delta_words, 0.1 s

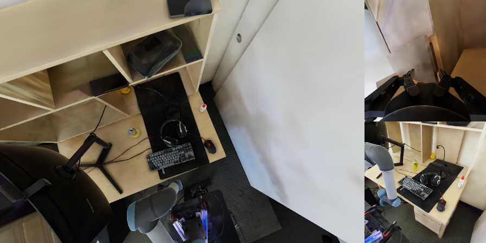R -100 1272 -133, 32 -4 95, -91 -28 30, 70. Camera 1178, 0 99 16, 100 0 0

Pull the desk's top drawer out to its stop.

R right 7 down 4 near 11 tipnear 1 cw 2 tipleft 5
